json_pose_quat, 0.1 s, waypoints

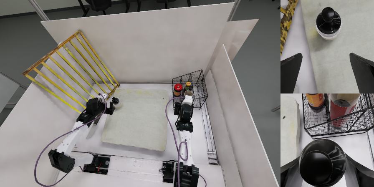R 387 -344 193, 85 -9 -52, -11 -99 0, 65. L 380 218 214, 77 -20 -61, -25 -97 0, 91. Camera -12 -196 1064, 51 17 -84, 9 -99 -14
{"right": {"position": [0.387, -0.344, 0.193], "rotation": [0.027, 0.870, -0.048, 0.490], "gripper": 0.065}, "left": {"position": [0.380, 0.218, 0.214], "rotation": [0.055, 0.890, -0.114, 0.438], "gripper": 0.091}}

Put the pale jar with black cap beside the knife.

{"right": {"position": [0.387, -0.344, 0.194], "rotation": [0.023, 0.870, -0.041, 0.490], "gripper": 0.024}, "left": {"position": [0.390, 0.208, 0.240], "rotation": [0.058, 0.867, -0.103, 0.485], "gripper": 0.092}}
